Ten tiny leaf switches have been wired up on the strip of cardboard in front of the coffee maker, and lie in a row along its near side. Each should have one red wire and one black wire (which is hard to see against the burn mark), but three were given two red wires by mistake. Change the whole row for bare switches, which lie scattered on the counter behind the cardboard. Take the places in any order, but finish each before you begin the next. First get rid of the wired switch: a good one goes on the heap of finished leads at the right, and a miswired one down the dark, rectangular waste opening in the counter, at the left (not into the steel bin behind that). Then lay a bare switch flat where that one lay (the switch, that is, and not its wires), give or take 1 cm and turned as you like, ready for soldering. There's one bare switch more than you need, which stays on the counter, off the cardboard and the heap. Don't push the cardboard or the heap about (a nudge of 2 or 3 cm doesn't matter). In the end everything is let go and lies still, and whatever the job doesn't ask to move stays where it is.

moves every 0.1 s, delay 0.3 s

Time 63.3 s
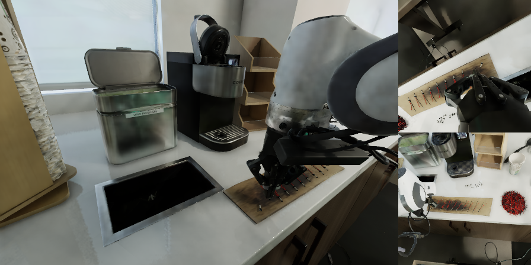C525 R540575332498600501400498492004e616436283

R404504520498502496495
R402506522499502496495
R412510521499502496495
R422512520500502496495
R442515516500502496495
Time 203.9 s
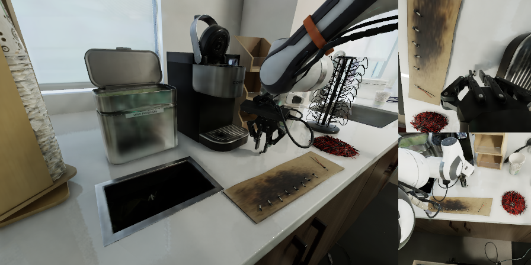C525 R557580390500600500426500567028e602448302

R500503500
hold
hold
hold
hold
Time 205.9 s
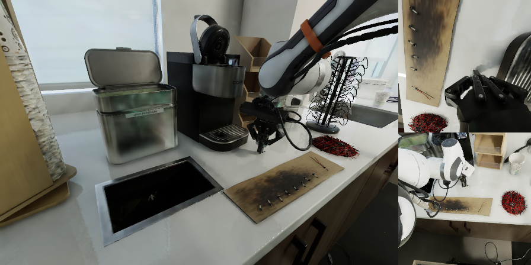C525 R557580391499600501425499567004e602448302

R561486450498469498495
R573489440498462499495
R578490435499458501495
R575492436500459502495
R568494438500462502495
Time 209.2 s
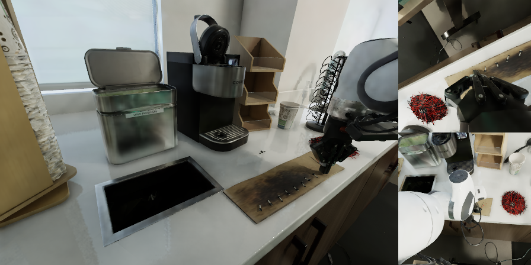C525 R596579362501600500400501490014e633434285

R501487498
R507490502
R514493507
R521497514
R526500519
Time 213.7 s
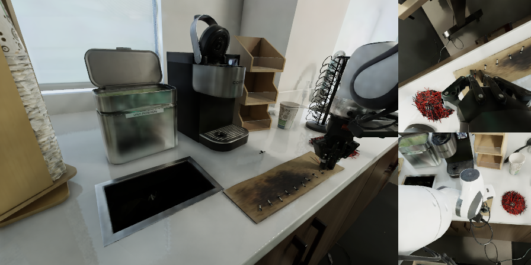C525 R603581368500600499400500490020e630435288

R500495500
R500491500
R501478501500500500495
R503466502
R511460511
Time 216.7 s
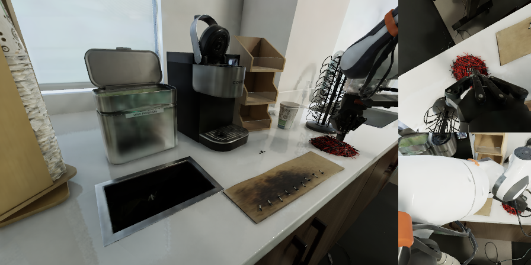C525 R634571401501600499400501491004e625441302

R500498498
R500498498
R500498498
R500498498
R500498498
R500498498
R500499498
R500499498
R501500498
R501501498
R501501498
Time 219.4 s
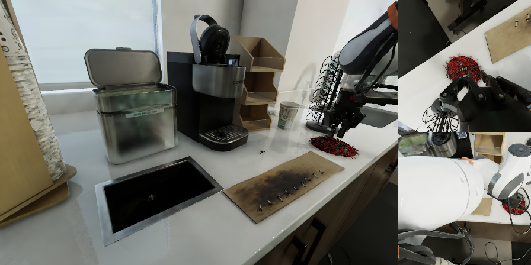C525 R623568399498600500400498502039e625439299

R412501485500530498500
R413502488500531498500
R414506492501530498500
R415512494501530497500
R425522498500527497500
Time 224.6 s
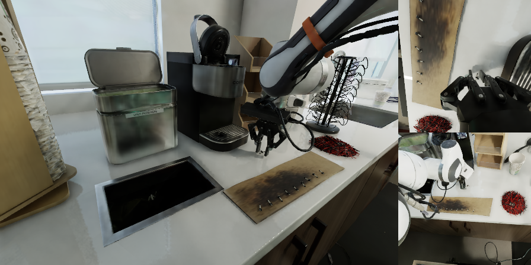C525 R558581387500600498428501569029e600448300

R498507506
R498505505
R498503504
R498500504
R499500503
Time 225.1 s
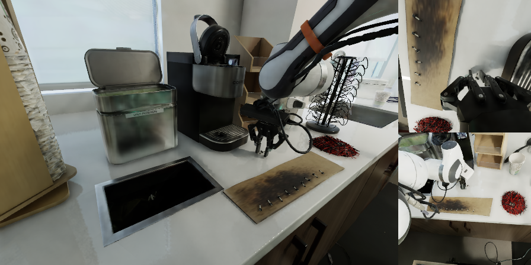C525 R558583388500600499429500570029e600449301

R499500502
hold
hold
hold
hold
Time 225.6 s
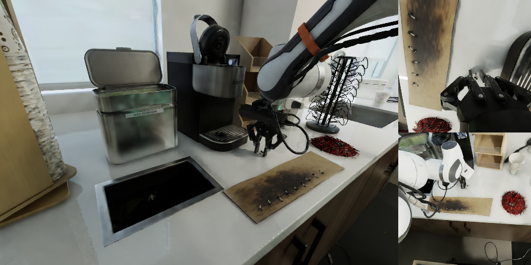C525 R557583389500600500429500571029e599449301

hold
R501500499500500500470
R501501499500500500470
R501501498500500500473
R501499498500500500483
R501498497500500500492
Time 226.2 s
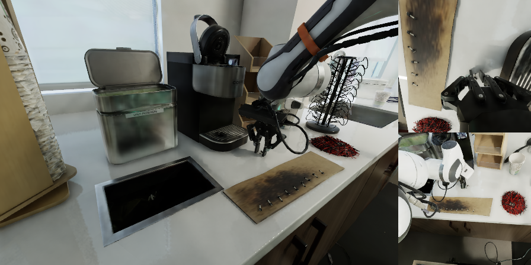C525 R557582389500600500429500571017e599449301

R501497497
R501497497
R501497497
R501497497
R501497497
R501497497
R501497497
R501497497
R501497497
R501497497
R501497497
R502498498
R502498499
R502499500
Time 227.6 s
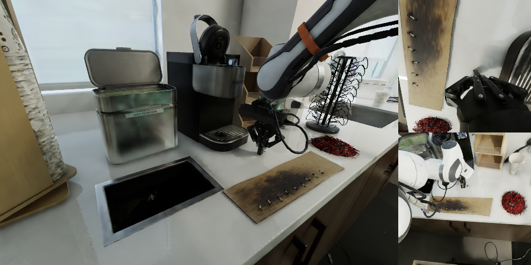C525 R557582389499600500429500571003e599449301

R502500501
R502500501
R502501501
hold
hold
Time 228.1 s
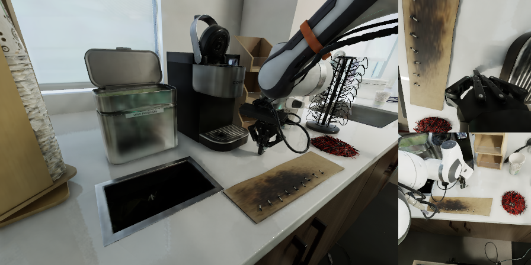C525 R557582388499600500429500571003e600449301

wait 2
R499496501
R499491501
R501482499500498500496
R503473498
R515474490499492500496
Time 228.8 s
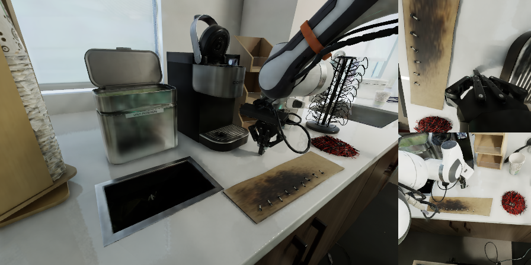C525 R558581389500600500429500571003e601448300

R526479483498486500496
R544487472498476500496
R558493464498468501496
R571496458498461501496
R578495455499457503496
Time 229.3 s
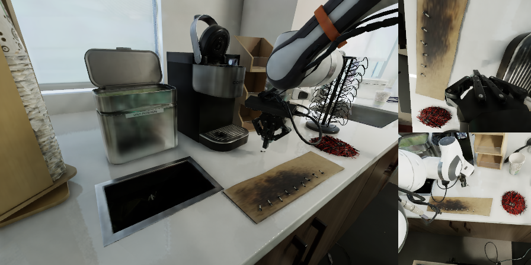C525 R563574387501600501422501563003e607444297

R576495455500457504496
R571495456500458505496
R556499463501464505496
R544503471501470505496
R526507482502479504496
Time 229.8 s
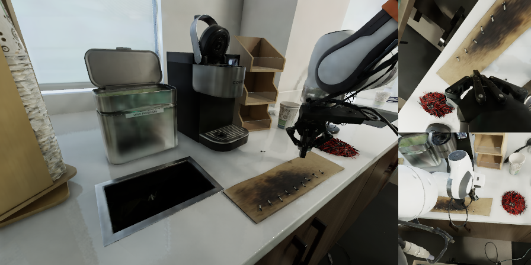C525 R592575372504600498402505518003e624437290

R515510492502486503496
R507509500502492502496
R504507505502495502496
R503505508502497501496
R502504510502498501496
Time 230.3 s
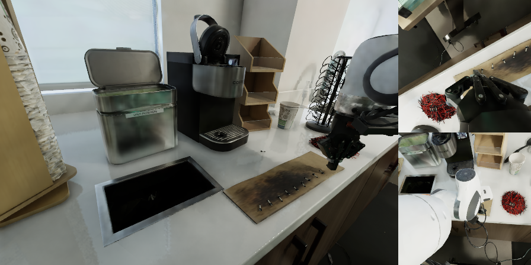C525 R603578363501600498400501493003e636434284

R502504510
R502504510
R502503510
R502503511
R502503511
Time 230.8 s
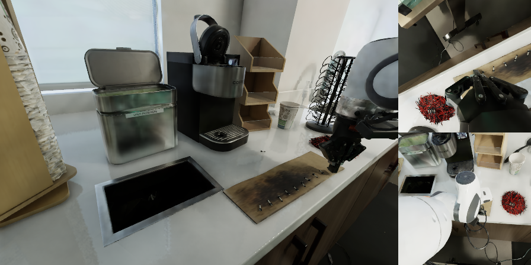C525 R603579362501600498400501491003e636434284

R502503510
R503502508
R502500506
R500499504
R499499502
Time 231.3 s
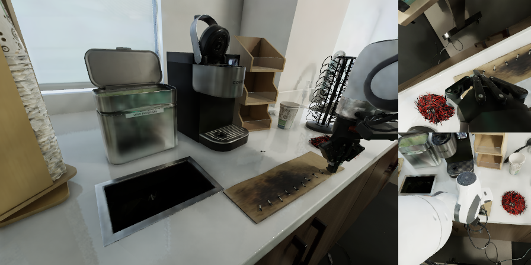C525 R604580364500600499400500491003e635434285

hold
hold
R499499499
R499499499
R499499499
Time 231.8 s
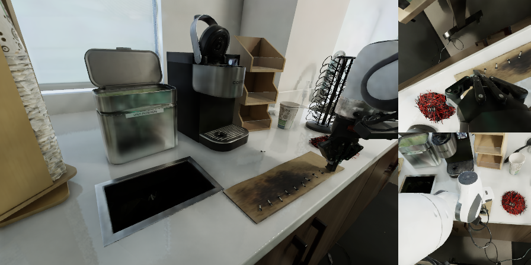C525 R604580365500600500400500490003e634434286

R499499498
R499499498
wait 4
R500499499500501500519
R500499499500501500519
R500495499500501500518
R500490499500500500509
R500477499
R500465499
R493447501500498500500
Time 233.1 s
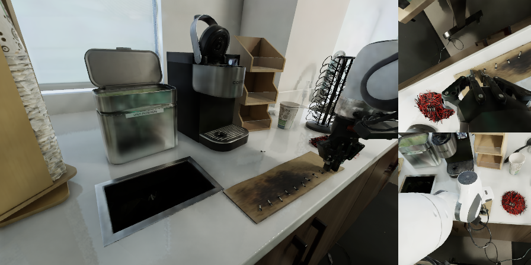C525 R604580365500600500400500490022e635434284

R486435502501496501500
R471431506501490501540
R459433510501486501540
R456447511501483500540
R455461512501482499540
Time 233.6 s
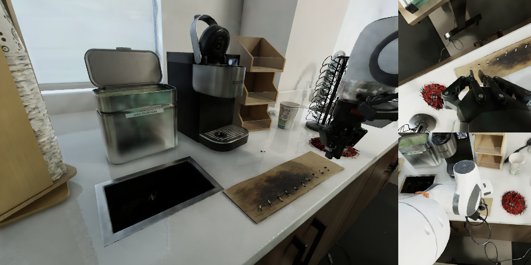C525 R600563366500600499401500486026e641433279

R466480509500486499540
R477492506499490499536
R489501505499494498527
R495504504499497498518
R497504503499498499510
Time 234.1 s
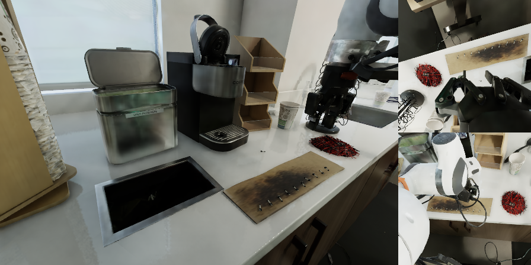C525 R585547369499600501405499469069e644433275

R497503503
R497502502
R497502502
R497503502
R498502502
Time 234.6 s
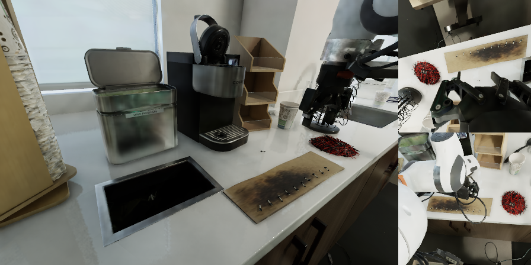C525 R585547370499600501405500467088e643433276

R499502502
hold
hold
hold
hold
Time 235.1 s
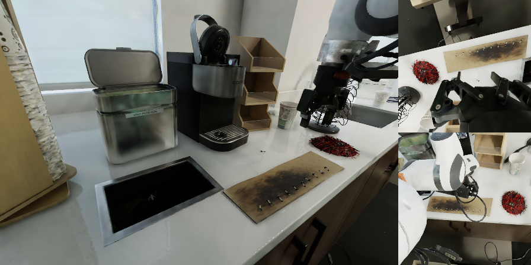C525 R584548370500600500406500466088e641433277

hold
hold
hold
hold
hold
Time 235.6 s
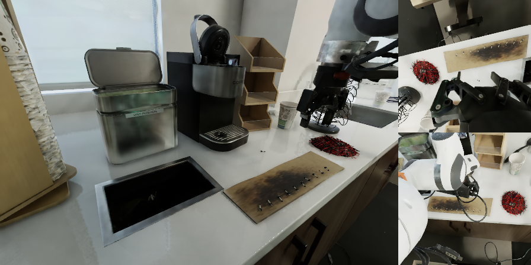C525 R584548370500600500406500466088e641433278

hold
hold
hold
hold
hold
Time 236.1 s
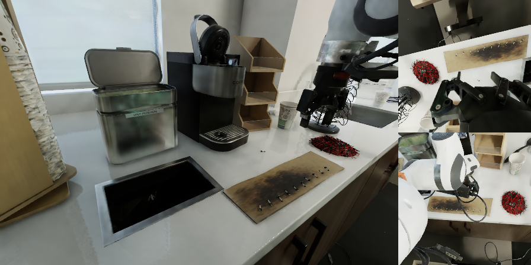C525 R584548370500600500406500466088e641433278

hold
hold
hold
hold
hold
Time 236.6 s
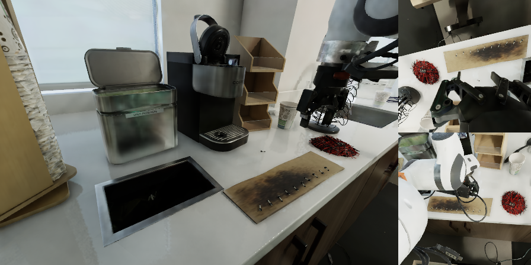C525 R584548370500600500406500466088e641433278

hold
hold
hold
hold
hold
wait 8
done
